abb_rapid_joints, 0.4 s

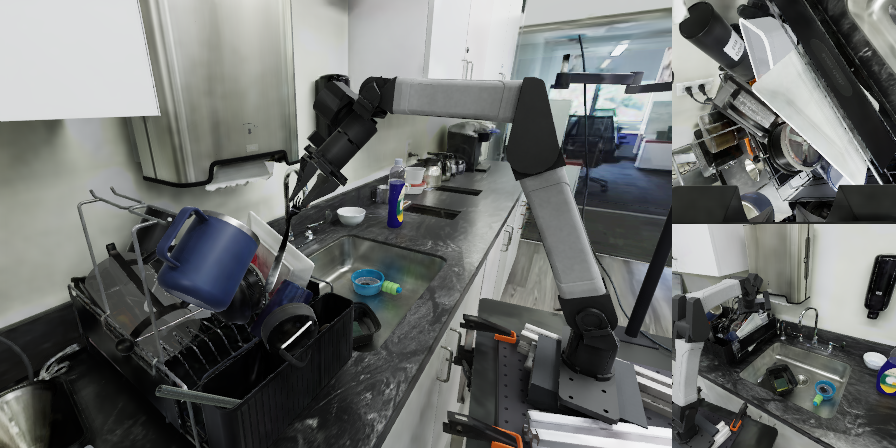R joints 4 116 120 -57 -31 59, 467 157 458, 47 56 -69, -49 -48 -73, 18. Camera 97 573 620, 53 -77 -35, -82 -57 -1
MoveAbsJ [4.5,116.0,119.9,-57.2,-31.1,58.6], vmax, fine, tool0;
g_MoveTo 18.2;

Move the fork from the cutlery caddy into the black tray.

MoveAbsJ [-10.0,105.8,110.4,-54.8,-34.2,52.8], vmax, fine, tool0;
g_MoveTo 13.1;
